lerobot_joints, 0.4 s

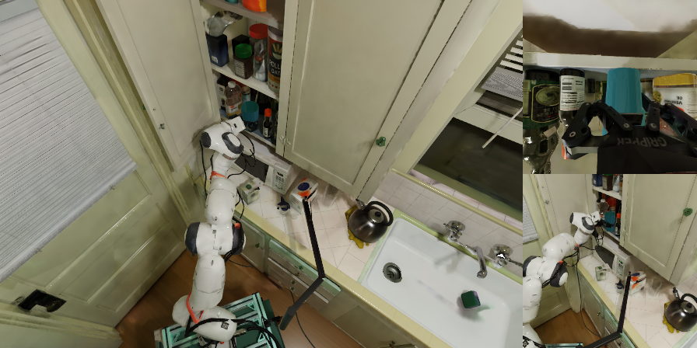R joints -38 31 17 -65 -68 145 66, 779 -444 419, 56 -74 -38, 80 60 0, 76. Camera -208 -160 1372, 55 -19 -81, -33 -95 0
{"j1.pos": -37.6, "j2.pos": 31.4, "j3.pos": 17.4, "j4.pos": -64.6, "j5.pos": -67.8, "j6.pos": 145.3, "j7.pos": 65.9, "grip.pos": 86}

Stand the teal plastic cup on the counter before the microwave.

{"j1.pos": -37.4, "j2.pos": 10.4, "j3.pos": 17.2, "j4.pos": -91.4, "j5.pos": -71.8, "j6.pos": 146.4, "j7.pos": 78.1, "grip.pos": 41}
